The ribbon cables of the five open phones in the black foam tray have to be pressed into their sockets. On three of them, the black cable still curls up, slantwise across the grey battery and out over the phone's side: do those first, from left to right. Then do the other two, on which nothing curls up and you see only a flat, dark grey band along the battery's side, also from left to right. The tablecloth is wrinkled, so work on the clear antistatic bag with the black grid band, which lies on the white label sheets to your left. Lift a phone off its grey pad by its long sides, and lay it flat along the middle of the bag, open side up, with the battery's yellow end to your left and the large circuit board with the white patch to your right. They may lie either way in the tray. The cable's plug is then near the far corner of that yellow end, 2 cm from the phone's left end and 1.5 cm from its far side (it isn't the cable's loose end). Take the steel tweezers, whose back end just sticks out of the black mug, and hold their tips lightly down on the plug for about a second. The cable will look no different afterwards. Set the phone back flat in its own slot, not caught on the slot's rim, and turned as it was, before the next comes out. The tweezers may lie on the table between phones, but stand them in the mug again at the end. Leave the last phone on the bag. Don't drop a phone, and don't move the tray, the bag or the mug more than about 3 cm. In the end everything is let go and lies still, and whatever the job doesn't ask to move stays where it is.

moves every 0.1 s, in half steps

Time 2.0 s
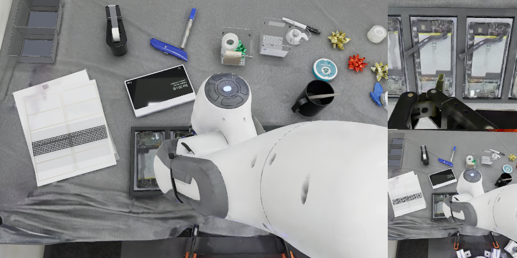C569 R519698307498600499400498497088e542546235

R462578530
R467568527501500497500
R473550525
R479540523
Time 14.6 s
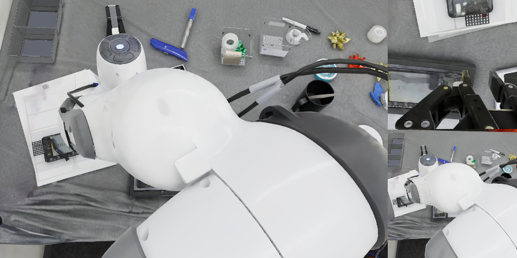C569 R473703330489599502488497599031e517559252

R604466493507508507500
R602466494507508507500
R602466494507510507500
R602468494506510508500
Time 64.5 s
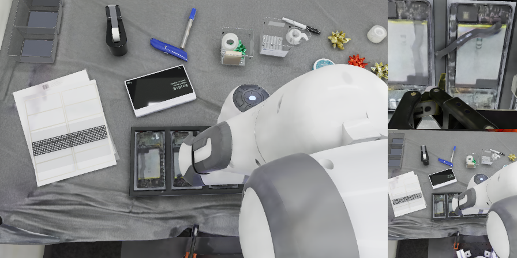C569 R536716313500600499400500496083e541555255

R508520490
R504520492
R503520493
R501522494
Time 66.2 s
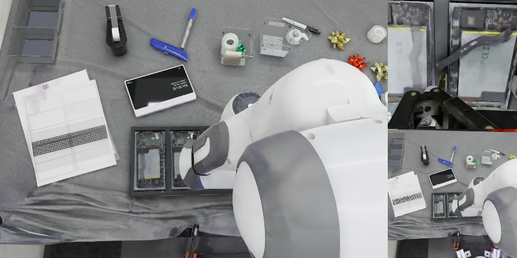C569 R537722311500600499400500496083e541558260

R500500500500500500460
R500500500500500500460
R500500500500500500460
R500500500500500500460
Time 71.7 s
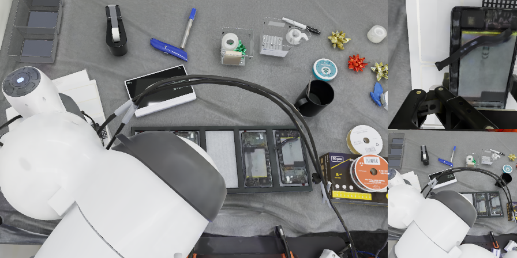C569 R434722320499600499468501595076e492581252

R491504504503506498490
R491500504503506498490
R491494504
R491492504
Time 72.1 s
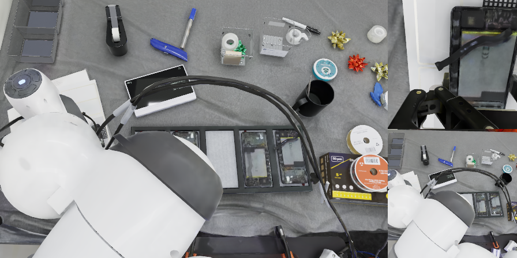C569 R434724320499600499469501595076e491582253

R491490504
R492490503
R494490502
R497494499
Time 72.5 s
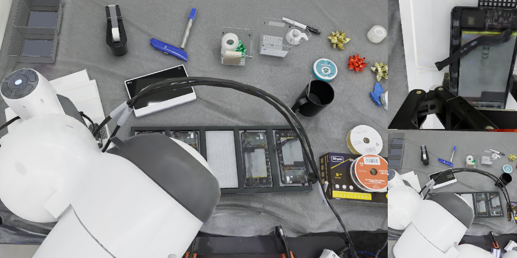C569 R433723320499600500471500596076e490582252

hold
hold
R506500501
R506500501
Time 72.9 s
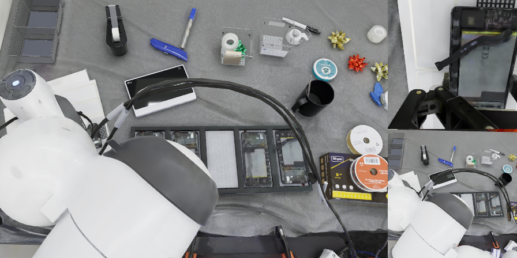C569 R432723321499600501471499596076e490582251

hold
hold
hold
hold
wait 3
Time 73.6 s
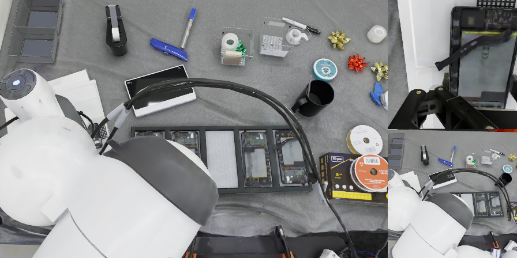C569 R433723321500600501471499596076e490582251

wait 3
R500502500
R500504500
R500508500
R498512501
R498510501498498501514
R498508501498498501511
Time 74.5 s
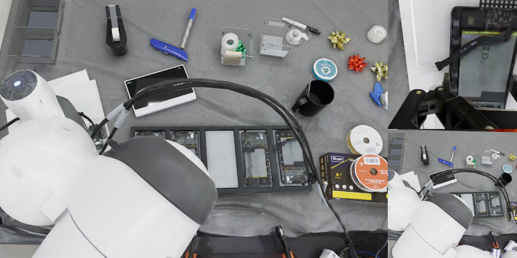C569 R433724320500600500471500596079e490582251

R497504502498498501511
R495504503501498502505
R497502502
R498502501
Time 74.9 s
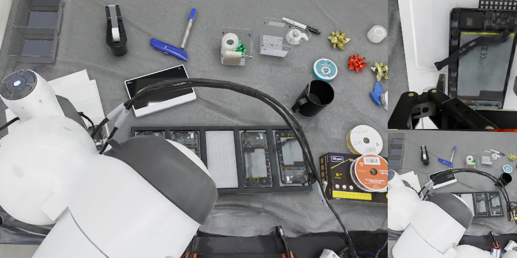C569 R433724320500600500471500596087e490582252

R498478501500494500500
R499452503500490500500
R511428505500480500500
R527410504499470498500
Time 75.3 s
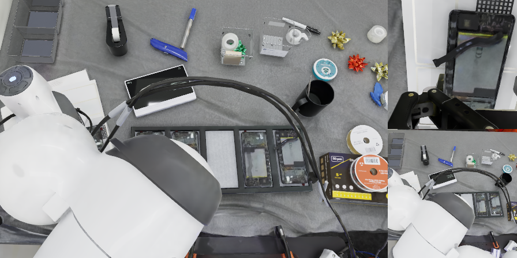C569 R432719322500600500465500594087e491580251

R557414506499466498500
R584428507497464499500
R602444504496464498500
R611454501496464498460
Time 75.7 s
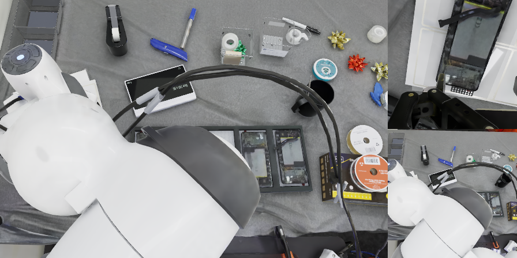C569 R441710326500600500449500586085e498573252

R609458497497464499460
R604458493497464499460
R601458493497464499460
R599458494500462500469
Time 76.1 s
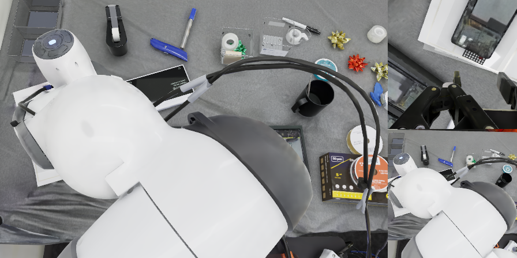C569 R456705330501600498434502575047e506567253

R598458495500464500480
R598458495500464500490
R596458496498464501500
R596460496498464501500
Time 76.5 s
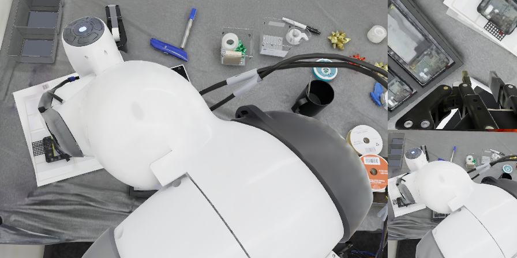C569 R469700333502600498422503562031e513562253

R596460496498464501500
R598460495498462501500
R597462493498464501500
R595462492498464501500
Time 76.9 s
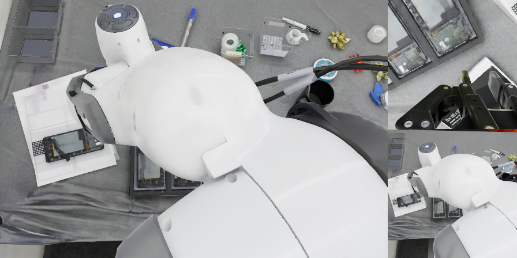C569 R481696337502600498413502549031e520558252

R595462492497464499500
R594462493497464499500
R593462496497462499500
R593464496497462499500
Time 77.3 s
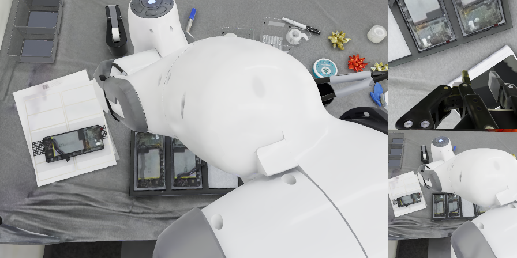C569 R497690340502600498405503530031e527555251

R593466496497464499500
R596470496497464499500
R597474498497464499500
R597478498497464499500
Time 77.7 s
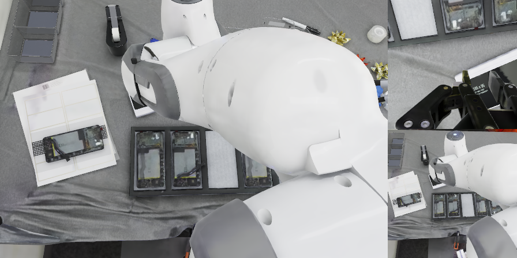C569 R511687343503600497401503512031e533553250

R597482498497464499500
R595484499498462501500
R594486500498462501500
R595490502497464499500
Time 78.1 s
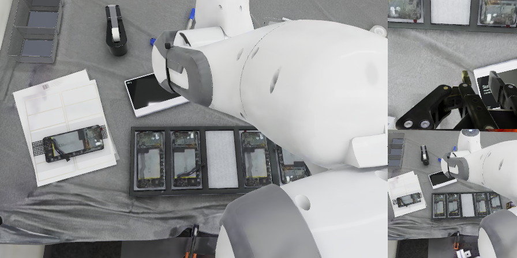C569 R525685346503600497400503493031e537552250

R595492502497464499500
R592494504499464498500
R592494508499464498500
R593496513499464498500
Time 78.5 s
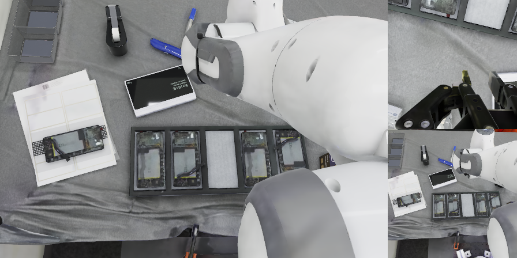C569 R538685348503600496403503477031e541552251

R592496515497464499500
R592498518497464499500
R593502520497464499500
R592506523497464499500
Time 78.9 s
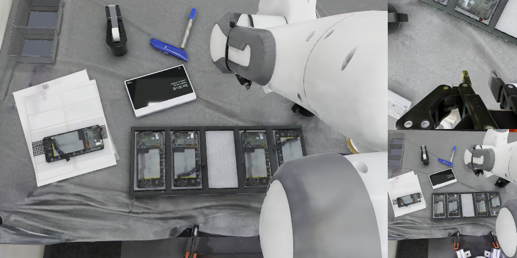C569 R554683351504600497409502458031e545553253

R590508524497464499500
R592508525497464499500
R590508527497464499500
R588508528496464501500
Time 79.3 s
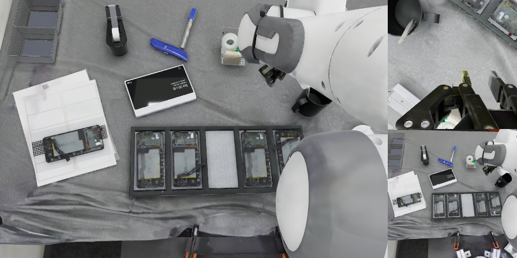C569 R569683354505600496419502442031e549555256

R588506528496464501500
R587506529496466501500
R588508530496466501500
R583508531498466501500
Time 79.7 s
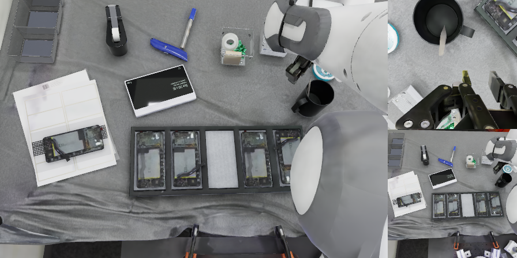C569 R583683357506600495430501428031e553558260

R576510531498468501500
R555510525498476501500
R538522521498482501500
R521530517498486501500
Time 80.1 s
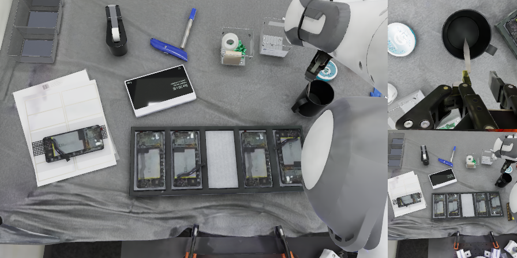C569 R594685359507600495440500420031e556561263

R512536514499490503500
R509536513499492503500
R506526513
R502522513
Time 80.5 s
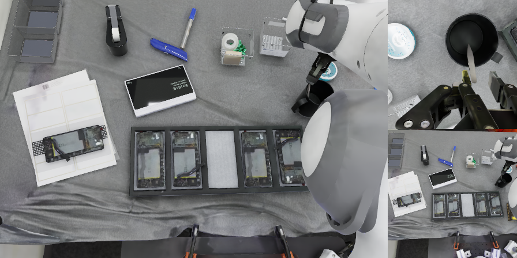C569 R596689359507600493443498418031e558563266

R499520513
R496522512
R496524512
R497526514
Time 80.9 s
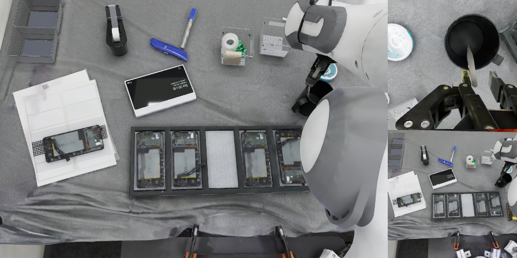C569 R596691359506599492444497418031e558564267

R498520516506500501500
R497514517507500500500
R497510517507500500500
R497506517508500502500
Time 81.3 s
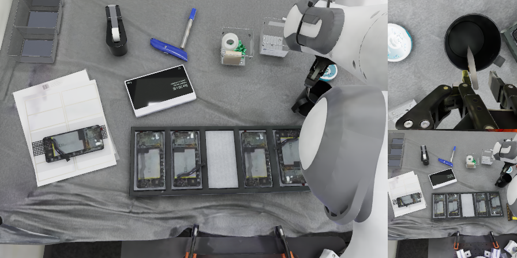C569 R596693359506599492444497417031e558565268

R497506517507500500500
R498506516507500500500
R498506511
R497506507
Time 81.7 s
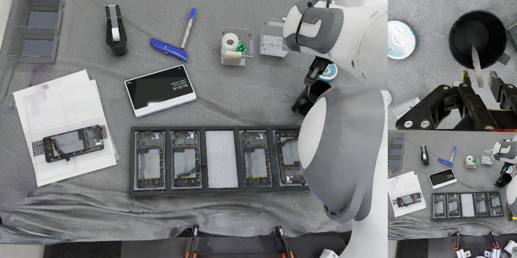C569 R596693361506600495444499417031e558565268

R497504502
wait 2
R498498497
R498498497
R498498497
R498498497
R498498497
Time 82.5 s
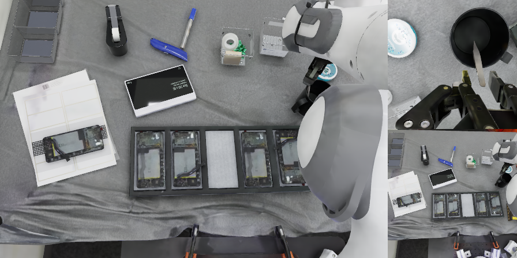C569 R595694361506600495444500417031e558566268

R499498496
R501498497
R502498496
R502498496
R502498496500502500468
R501498497500502500468
